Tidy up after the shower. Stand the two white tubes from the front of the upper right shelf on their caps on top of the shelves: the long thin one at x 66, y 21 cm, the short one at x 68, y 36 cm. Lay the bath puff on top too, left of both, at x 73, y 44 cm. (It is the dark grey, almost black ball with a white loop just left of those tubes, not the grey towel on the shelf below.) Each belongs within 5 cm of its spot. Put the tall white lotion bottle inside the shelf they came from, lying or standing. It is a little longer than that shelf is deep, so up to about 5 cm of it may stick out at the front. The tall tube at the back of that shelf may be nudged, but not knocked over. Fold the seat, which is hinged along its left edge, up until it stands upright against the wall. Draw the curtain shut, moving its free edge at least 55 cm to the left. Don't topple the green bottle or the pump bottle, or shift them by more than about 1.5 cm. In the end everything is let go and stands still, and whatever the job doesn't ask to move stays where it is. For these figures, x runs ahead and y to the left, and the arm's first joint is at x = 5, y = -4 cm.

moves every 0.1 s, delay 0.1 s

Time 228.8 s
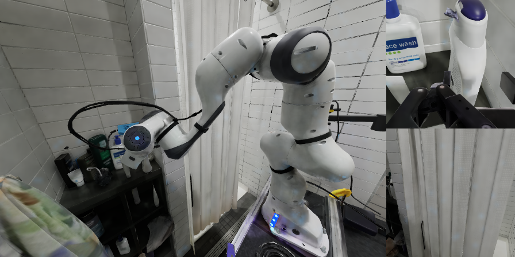C518 R432575395466551579592498540066e558484343

R482508514
R480506513
R479505513501499503500
R479505514501499503500
R480506514
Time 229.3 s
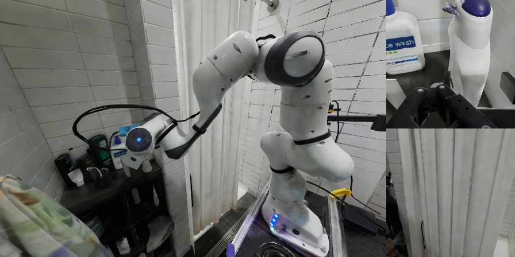C518 R431578398466552579591499541066e555485343

R480506514
R481505511
R482503509502499502500
R484502507502499502500
R484501506502499502500
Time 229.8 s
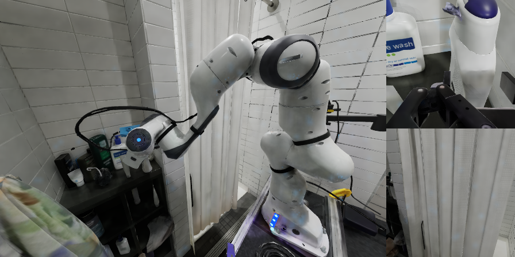C518 R430579400466552578591499540066e553486343

R485501506
R485501506502499502460
R487501505501499502460
R491502504501500501460
R495501501501500501460
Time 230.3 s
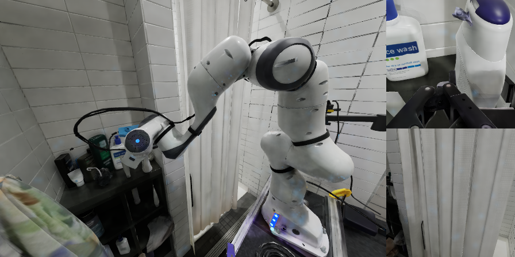C518 R427580402465550579591499541050e551487343

R498500499500500500460
R500499498500500500464
R501499498500500500472
R502499499500500500476
R502499499500500500476
